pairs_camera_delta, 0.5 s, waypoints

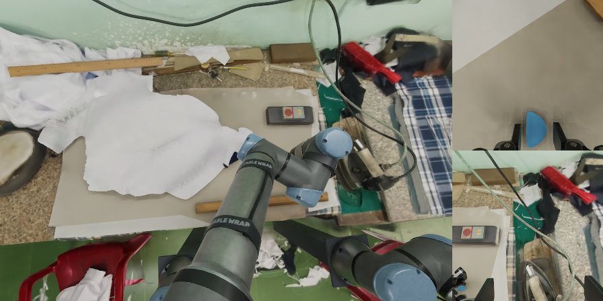R 513 -52 369, -6 -29 95, 100 -4 5, 88. L 239 46 745, -4 21 98, -62 76 -19, 36. Camera 748, 4 -20 -98

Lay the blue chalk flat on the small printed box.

L: position x=+0 y=+2 z=+12 grip=+1
